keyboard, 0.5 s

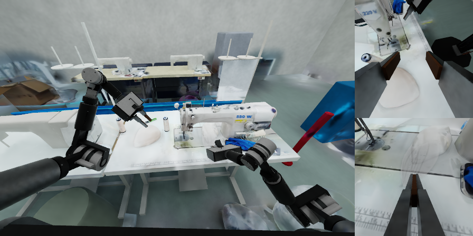R 197 575 457, -16 65 75, 98 -1 21, 0. L -165 402 491, 65 74 -17, -24 0 -97, 44. Base. Head 0 37. Camera 604, -1 61 79, 100 2 0

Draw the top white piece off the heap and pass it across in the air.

R> a23 r1 w39 e8 B 0 0 0.1
